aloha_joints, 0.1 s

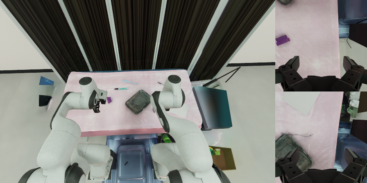R joints 1 -41 1 -154 0 115 41, 338 -245 316, 3 -1 -100, -100 -9 -3, 84. L joints -2 -39 0 -155 1 116 46, 334 243 298, 0 0 -100, -100 6 0, 82. Camera -106 -43 1213, 53 0 -85, -1 -100 0
[-0.033, -0.684, 0.006, -2.703, 0.010, 2.020, 0.808, 0.96, 0.014, -0.715, 0.011, -2.681, -0.003, 2.000, 0.717, 0.98]

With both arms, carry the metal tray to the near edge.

[-0.133, -0.449, -0.031, -2.700, -0.019, 2.239, 0.884, 0.83, 0.097, -0.522, -0.046, -2.655, -0.036, 2.154, 0.421, 0.90]
